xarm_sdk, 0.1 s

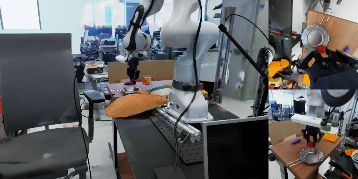R 489 143 69, 3 -1 -100, 96 28 2, 37. Camera -837 414 414, 94 -20 -28, -21 -98 0
arm.set_servo_cartesian([488.9, 143.4, 69.0, 178.6, 0.9, 106.3])
arm.set_gripper_position(359)

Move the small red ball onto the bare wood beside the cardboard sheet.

arm.set_servo_cartesian([474.5, 141.5, 74.6, 180.1, 0.1, 107.2])
arm.set_gripper_position(4)
